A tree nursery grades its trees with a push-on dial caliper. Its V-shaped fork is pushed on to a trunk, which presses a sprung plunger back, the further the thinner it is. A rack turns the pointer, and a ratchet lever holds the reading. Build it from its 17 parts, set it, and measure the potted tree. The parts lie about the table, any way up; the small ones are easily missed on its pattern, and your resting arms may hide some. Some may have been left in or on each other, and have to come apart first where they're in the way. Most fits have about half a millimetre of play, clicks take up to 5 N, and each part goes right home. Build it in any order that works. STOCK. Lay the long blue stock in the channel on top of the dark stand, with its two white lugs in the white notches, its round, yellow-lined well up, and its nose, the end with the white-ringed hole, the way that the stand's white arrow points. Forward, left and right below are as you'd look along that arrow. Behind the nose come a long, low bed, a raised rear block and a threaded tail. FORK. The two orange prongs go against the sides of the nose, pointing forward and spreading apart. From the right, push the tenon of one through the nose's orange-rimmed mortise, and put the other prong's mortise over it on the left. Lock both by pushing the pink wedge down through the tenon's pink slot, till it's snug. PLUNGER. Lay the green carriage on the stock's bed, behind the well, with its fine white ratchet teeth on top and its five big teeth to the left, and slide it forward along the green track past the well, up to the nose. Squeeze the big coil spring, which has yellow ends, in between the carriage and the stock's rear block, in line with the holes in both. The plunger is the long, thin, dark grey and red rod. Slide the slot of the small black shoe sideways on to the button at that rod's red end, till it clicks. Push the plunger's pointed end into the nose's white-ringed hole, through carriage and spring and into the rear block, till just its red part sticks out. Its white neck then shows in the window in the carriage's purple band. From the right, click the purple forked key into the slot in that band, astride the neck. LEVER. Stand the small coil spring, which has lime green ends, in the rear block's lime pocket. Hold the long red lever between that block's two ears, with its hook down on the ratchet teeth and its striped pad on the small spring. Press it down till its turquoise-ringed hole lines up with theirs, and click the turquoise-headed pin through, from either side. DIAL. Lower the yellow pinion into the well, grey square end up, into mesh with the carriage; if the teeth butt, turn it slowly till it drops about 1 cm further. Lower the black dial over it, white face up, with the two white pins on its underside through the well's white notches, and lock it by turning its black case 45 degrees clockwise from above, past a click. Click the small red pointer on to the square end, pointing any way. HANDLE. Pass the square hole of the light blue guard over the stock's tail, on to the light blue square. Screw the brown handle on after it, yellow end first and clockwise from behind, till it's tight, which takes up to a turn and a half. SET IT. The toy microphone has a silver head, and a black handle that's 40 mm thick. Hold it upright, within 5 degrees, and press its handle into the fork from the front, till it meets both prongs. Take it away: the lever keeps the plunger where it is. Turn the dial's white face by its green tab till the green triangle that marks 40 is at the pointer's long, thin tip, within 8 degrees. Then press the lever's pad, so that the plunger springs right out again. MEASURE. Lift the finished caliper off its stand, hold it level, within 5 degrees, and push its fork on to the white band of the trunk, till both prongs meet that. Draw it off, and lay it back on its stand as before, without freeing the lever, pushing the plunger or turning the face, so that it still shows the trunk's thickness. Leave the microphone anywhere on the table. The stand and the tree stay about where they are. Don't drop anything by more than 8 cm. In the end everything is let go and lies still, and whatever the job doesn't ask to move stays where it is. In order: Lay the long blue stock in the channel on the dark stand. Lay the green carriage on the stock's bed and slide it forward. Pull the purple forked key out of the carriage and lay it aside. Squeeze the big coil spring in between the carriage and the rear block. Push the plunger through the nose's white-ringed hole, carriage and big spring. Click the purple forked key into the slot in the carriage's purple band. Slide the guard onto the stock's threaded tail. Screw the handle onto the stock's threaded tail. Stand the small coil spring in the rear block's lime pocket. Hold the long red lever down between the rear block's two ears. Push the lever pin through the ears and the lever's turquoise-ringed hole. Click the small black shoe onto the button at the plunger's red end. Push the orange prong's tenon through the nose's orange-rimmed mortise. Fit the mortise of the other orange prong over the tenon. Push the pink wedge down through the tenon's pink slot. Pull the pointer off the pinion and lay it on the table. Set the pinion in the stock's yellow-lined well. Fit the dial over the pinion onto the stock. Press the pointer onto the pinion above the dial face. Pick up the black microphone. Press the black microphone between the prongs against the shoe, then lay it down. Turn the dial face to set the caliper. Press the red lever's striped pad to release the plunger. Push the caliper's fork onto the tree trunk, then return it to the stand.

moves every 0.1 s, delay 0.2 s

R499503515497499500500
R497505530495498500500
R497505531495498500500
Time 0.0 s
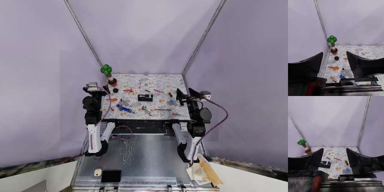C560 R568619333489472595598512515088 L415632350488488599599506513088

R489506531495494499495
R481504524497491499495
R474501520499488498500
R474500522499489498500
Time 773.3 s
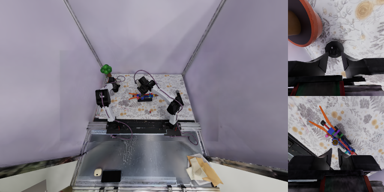C560 R494697370461585535566499575023 L404737409495586550589526464047

L502499500
L504499501
L504498503
L504496506
L502496504
L500496501
L498496499
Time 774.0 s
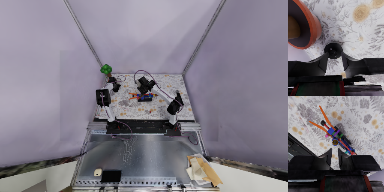C560 R494697370461585535566499575023 L405737411496586551589526462047

L498496498
L497496498
L497496499
L498496499
L497496499
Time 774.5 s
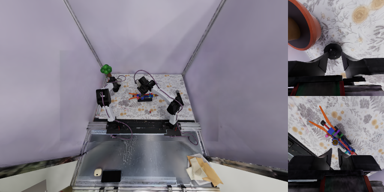C560 R494697370461585535566499575023 L406737411497586550589525462047

L497496500
L497496501
L497496501
L497496501
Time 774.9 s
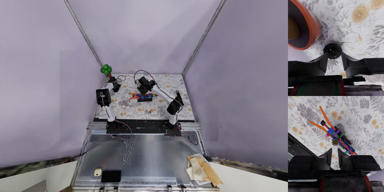C560 R494697370461585535566499575024 L406737411497587549589525463047

L498496501
L498496501
L499496501
L499496501
L499496501
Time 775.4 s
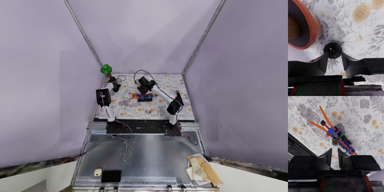C560 R494697370461585535566499575024 L405737410496587549589525463047

L497496502501500500492
L495496502501500500492
L495496502501500500460
L497498501501500500461
L498499500500500500473
L499499500500501500474
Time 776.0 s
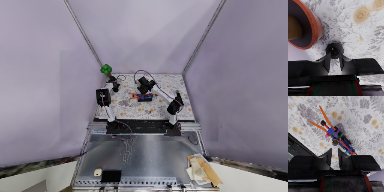C560 R494697370461585535566499575024 L405736411496586550589526463028

L499499500500501500474
hold
hold
hold
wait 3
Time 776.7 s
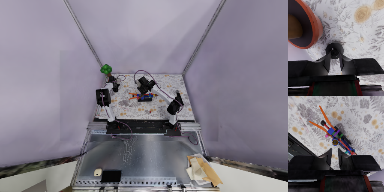C560 R494697370461585535566499575024 L405736411495587550590526464028

hold
R496497501500502504509 L504494492498500499490
R493494502500503509509 L507488483496500499490
R489492503501505513507 L513480474494498496490
R486490501501506516500 L516475470493496493490
R489486497500507520510 L523477468489493488490
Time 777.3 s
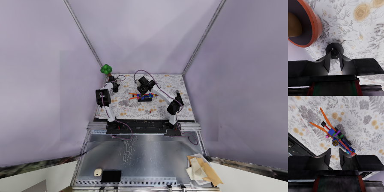C560 R493697371460584536567501574032 L405734409496587548590525463028

R490479494501509525510 L529481468485491483490
R491475493501510528516 L533484470483489479490
R490473494501511530510 L535485469481489477490
R488472495501511531516 L537487469480488476490
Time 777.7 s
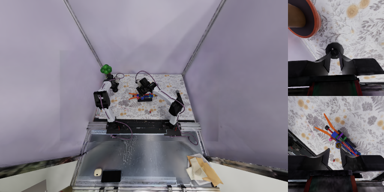C560 R490698369450579537571512570043 L408724403501590544593515467028

R488475496501510531511 L538488469479488476490
R488476494501510530517 L538492469478488476490
R487474494501510531510 L538496469476488475490
R487472495502510531516 L537498469475488475490
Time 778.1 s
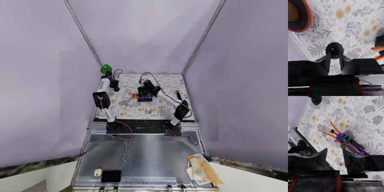C560 R489694367437565543573529562061 L416713399515592536597494475028

R487471494502510531510 L537496471475488475490
R488470494502510531516 L536494471475488475490
R490471494502510531510 L536491473476487474490
R490471493502510532507 L536491474476487474490
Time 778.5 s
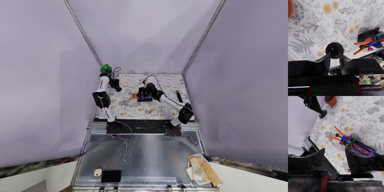C560 R487692365429549550570547554080 L425707393531591526595472487028

R491471493503511532500 L536490475476487474490
R492470494503512532500 L535489477476488474490
R494468494503512532500 L534487478476488474490
R496466495503512532500 L534486479476488474490
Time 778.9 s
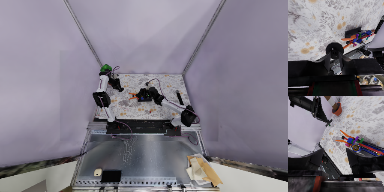C560 R485690362423532555561564548087 L433701388547586518588452501028

R498466495503513532500 L533485480476488473490
R499467495503513532500 L534483480476488473490
R501468494503513533500 L535482479476488473490
R503469495502513533500 L535481477476488473490
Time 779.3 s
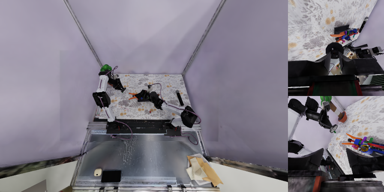C560 R482686359423513563548577542087 L441695384563577513575436516028

R504472496502513533500 L534478476476488473490
R504479497501513531500 L533473478478488473490
R505484497500513530500 L534472481479488472490
R503491496498511525500 L534473484479488472490
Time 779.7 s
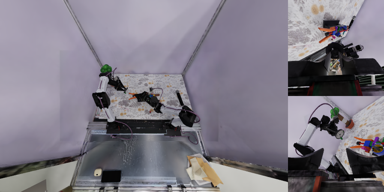C560 R481680356429493570530587540087 L448690379576564508558426535028

R502493496498509521500 L532475486480489474490
R503495497498507516500 L527480491483492478490
R502496502499505511500 L522485491486495482490
R501497505499504507500 L518491490487497485490
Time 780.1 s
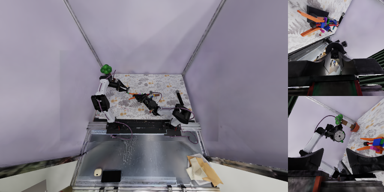C560 R478680355437481575515592537087 L456682374587549511537423551028

R499498506499503504500 L516495488487498487490
R497496505500502503500 L515497488488499489490
R496493505500502503500 L514497489489499490490
R496493505500501503500 L513498489490500490490
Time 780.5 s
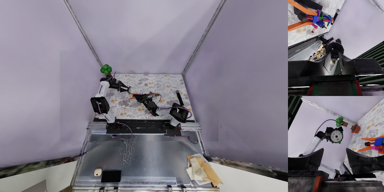C560 R478680356440479577512593535087 L459679372590541512527423557028

R496495506 L512499489490500491490
R495497506 L512499489490500491490
R496498504 L510500491491501492490
R498499502 L509501493492501493490
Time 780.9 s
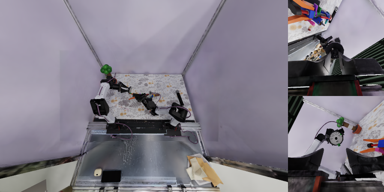C560 R476679357441477577511593535087 L461678369592538513523424560028

L507502495492501494490
L506504495492502494490
L506504494492502494490
L506504494492502494490
